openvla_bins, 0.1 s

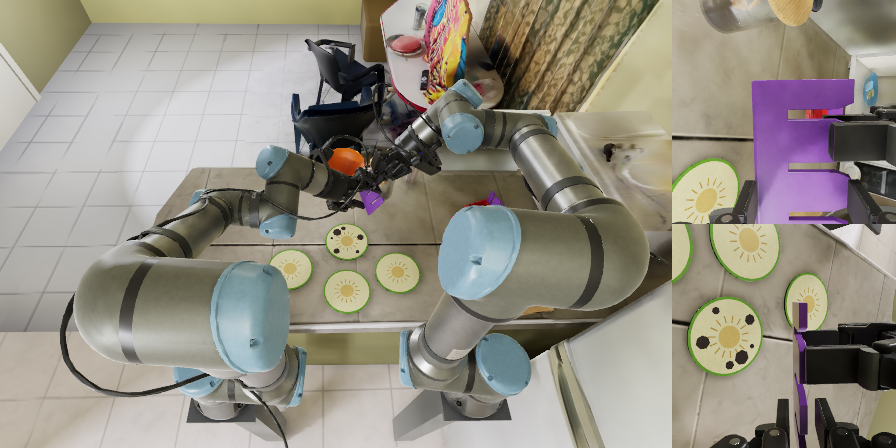R 101 -116 982, -63 57 53, -73 -20 -65, 21. L 89 -70 971, 75 18 63, 60 -58 -55, 61. Camera 997, 1 -57 -82

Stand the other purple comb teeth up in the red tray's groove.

128 128 128 127 128 128 59 128 128 128 128 128 128 63
